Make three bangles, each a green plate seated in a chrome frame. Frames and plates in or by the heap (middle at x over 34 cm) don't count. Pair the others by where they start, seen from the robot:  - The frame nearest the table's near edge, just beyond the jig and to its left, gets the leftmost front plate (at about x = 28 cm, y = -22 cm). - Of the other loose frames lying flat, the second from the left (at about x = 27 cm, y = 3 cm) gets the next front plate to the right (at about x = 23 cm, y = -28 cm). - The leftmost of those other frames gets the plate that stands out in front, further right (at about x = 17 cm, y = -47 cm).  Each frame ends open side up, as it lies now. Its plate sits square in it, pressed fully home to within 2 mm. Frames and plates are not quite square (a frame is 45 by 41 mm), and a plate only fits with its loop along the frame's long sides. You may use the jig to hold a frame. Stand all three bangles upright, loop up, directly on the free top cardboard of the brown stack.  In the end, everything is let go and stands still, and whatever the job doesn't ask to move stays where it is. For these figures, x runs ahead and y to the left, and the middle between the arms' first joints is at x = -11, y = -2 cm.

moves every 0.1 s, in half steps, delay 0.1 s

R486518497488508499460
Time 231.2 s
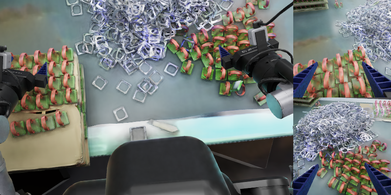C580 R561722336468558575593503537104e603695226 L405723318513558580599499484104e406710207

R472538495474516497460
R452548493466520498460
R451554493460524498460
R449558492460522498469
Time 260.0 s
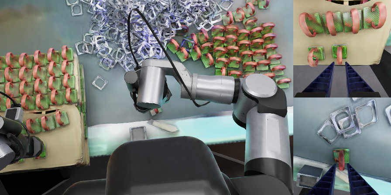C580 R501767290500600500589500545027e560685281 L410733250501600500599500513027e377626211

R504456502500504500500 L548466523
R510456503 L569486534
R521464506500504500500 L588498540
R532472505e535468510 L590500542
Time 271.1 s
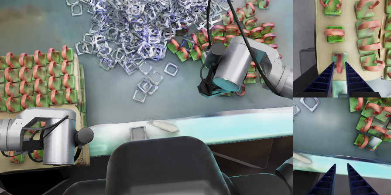C580 R549749299500600500596500529027e601663269 L426738255466594496488500599027e386649250

hold
L500474500
L500448500
L509422507
L521410508
L525428513506502501500
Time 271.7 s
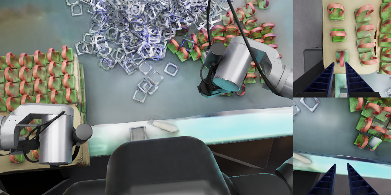C580 R549749299500600500596500529027e601663269 L427727254466594493488503599027e386643250

L521452510506502501500
L512478503e513472507
L504494504e506480501
hold
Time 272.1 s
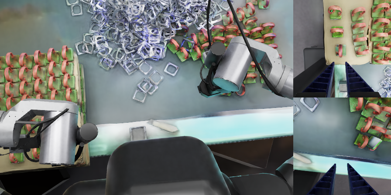C580 R549749299500600500596500529027e601663269 L431719256466594495489501599027e389637252

hold
hold
hold
hold
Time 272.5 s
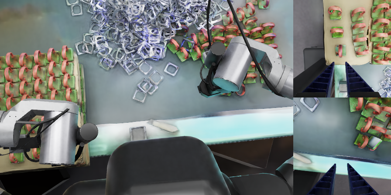C580 R549749299500600500596500529027e601663269 L431719256466594496489501599027e389636253

hold
hold
hold
hold
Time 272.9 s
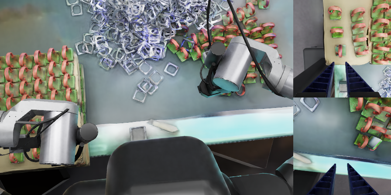C580 R549749299500600500596500529027e601663269 L431718256466594496489500599027e389636252

hold
hold
hold
hold
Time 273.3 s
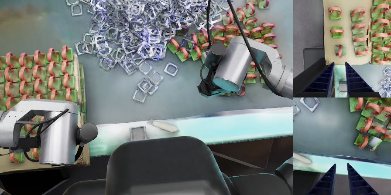C580 R549749299500600500596500529027e601663269 L431718256466594496489500599027e389636252

done
